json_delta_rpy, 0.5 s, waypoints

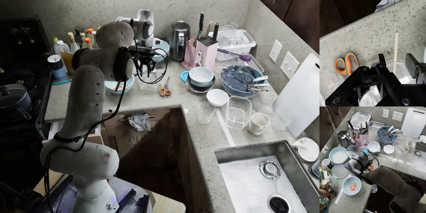R 669 59 158, -29 -7 -96, -11 99 -4, 38. Camera -285 -382 1015, 64 24 -73, 35 -94 0

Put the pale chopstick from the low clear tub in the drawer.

{"arm": {"position": {"x": 6.2, "y": 10.6, "z": -9.0}, "rotation": {"roll": 2.5, "pitch": 0.6, "yaw": 0.9}, "grip": 0.42}}
